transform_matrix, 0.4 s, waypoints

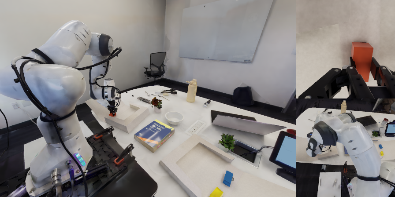R 404 444 30, -2 10 -99, -11 99 10, 30. Camera -16 -464 644, 63 64 -44, 70 -71 -2
matrix: -0.994 -0.110 -0.023 0.404 -0.112 0.989 0.099 0.444 0.012 0.101 -0.995 0.030; gripper: 0.030

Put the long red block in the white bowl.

matrix: -0.994 -0.110 -0.026 0.413 -0.112 0.989 0.100 0.427 0.014 0.102 -0.995 0.085; gripper: 0.000
